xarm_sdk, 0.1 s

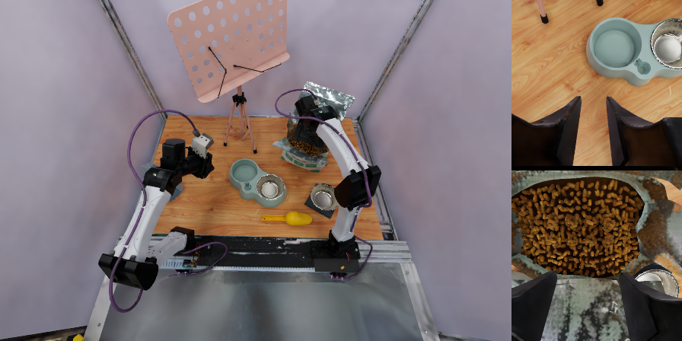R 397 -198 216, 47 -24 -85, -43 -90 1, 72. L 263 208 239, 68 -46 -58, -56 -83 -1, 30. Camera -177 9 941, 51 2 -86, 2 -100 -1
right.set_servo_cartesian([397.3, -198.0, 216.1, 179.3, -32.1, -25.3])
right.set_gripper_position(719)
left.set_servo_cartesian([263.1, 208.3, 239.3, -179.1, -54.6, -35.0])
left.set_gripper_position(300)

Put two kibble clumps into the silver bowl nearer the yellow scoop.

right.set_servo_cartesian([398.4, -198.5, 213.7, 179.6, -32.1, -25.5])
right.set_gripper_position(720)
left.set_servo_cartesian([262.8, 206.6, 238.3, -179.4, -54.6, -35.4])
left.set_gripper_position(306)
